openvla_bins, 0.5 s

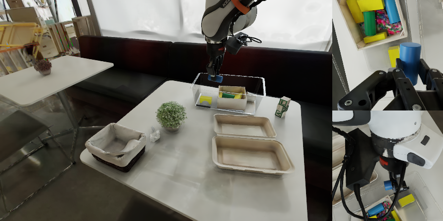R 221 -154 815, 15 73 67, -55 62 -56, 29. Camera 523, -8 -82 -56

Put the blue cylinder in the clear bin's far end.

122 121 171 127 108 109 0
